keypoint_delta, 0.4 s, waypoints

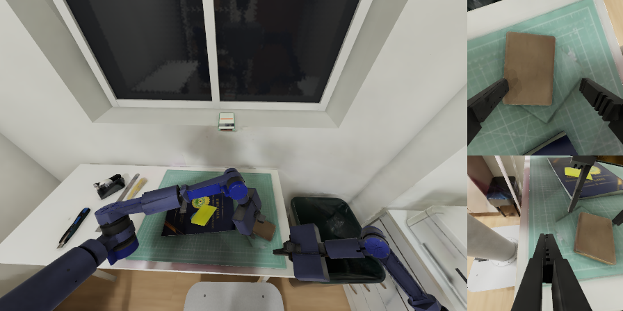R 153 635 169, -76 64 12, 15 -1 99, 0. L 92 664 271, 35 91 -20, -40 -5 -91, 82. Base. Camera 713, 0 69 72, 100 0 0

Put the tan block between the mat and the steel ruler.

R500500500500500500500500500 L534492502479511509498502509 B500500500
